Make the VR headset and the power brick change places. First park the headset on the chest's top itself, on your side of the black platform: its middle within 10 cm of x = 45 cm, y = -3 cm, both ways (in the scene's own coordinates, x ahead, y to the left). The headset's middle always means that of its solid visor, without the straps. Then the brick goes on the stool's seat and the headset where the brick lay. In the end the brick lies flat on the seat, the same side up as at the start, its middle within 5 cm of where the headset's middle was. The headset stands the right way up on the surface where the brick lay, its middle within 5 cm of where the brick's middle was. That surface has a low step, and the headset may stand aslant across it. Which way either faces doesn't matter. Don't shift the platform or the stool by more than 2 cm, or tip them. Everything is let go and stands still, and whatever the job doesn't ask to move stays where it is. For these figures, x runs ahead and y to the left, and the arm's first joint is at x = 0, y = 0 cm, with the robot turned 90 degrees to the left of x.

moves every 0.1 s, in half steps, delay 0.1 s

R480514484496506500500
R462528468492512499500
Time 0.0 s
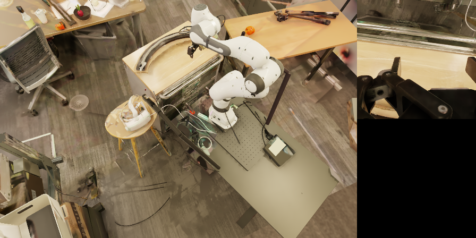C563 R527788518502600499432500426087e605727429

R428552442484522500500
R404568425480530500500
R385584413474538501500
R376594407472542499500
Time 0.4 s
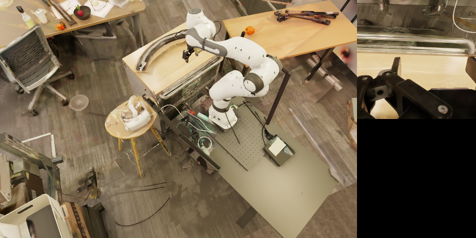C563 R516796507501599489424494435087e601725431

R371598403468546500500
R369598403468550498500
R369598403466554498500
R369598405464556498500
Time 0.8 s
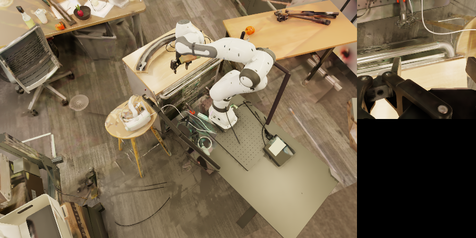C563 R498810492496596474412484456087e593720438

R374594409462556499500
R379592414462558499500
R388586423461558497500
R394582428461558497500
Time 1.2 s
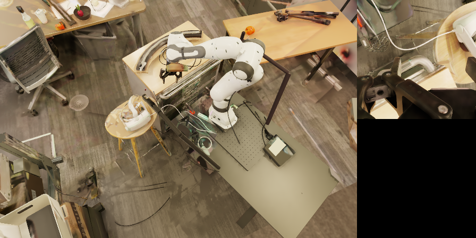C563 R480823479486590458404478485087e583716447

R406576437463558496500
R413570444463558496500
R424564453463560494500
R431558460463560494500
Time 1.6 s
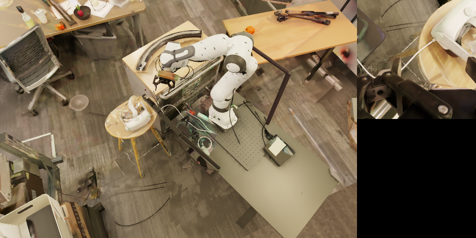C563 R467834470473580447404479517087e572714456

R437554465465560494500
R440554467465558494500
R439558465465558494500
R437564463465558494500
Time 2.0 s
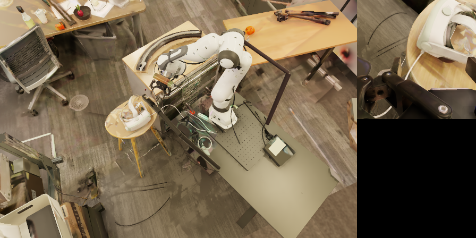C563 R458841464457570442413486547087e563715463

R430574458467554496500
R424582455471550495500
R424582457479538496500
R429580460485526496500
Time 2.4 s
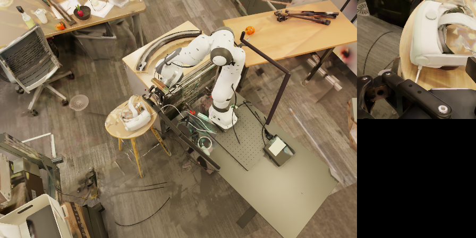C563 R450851457444561445428497570087e552717469

R446558474492514497500
R463536491496508499500
R474516501
R482504504
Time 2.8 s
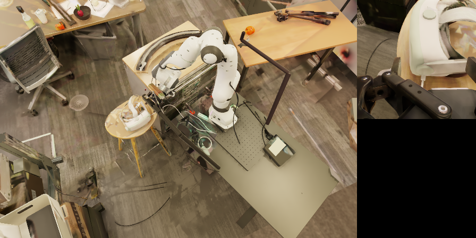C563 R445858453442560444432501573087e542721473

R487498506
R491496505
R494498503
hold
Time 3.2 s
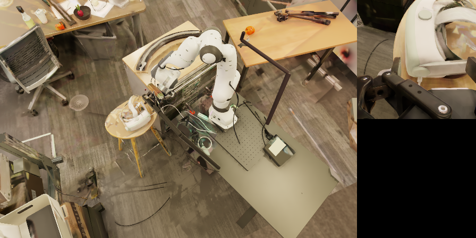C563 R443858454441560446433501574087e541722474

hold
hold
hold
hold
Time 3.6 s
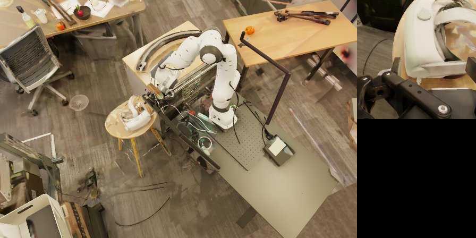C563 R443858454441560446433500574087e541722474

hold
R489512491
R476524483500498500500
R466538472
R460548467
R457552465
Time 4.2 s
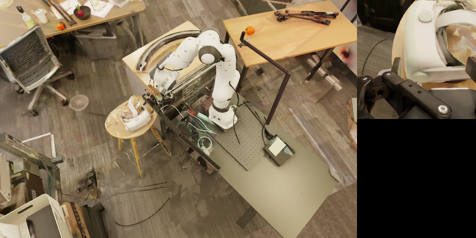C563 R440860451441560446432500574087e537724475

R456552467
R456550471
R458546473
R463540478
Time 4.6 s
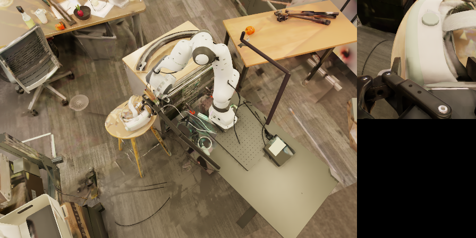C563 R435867446441560446432500573087e530729477

R467536480
R472530485
R476526489
R483518494
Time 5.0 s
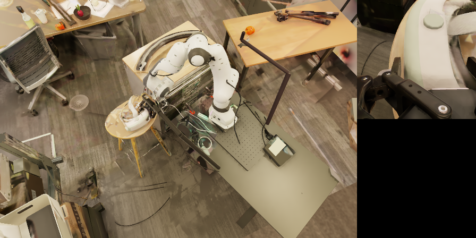C563 R431870442441560445432501573087e525732478

R488514499
R492508503
R495506505
R497506504
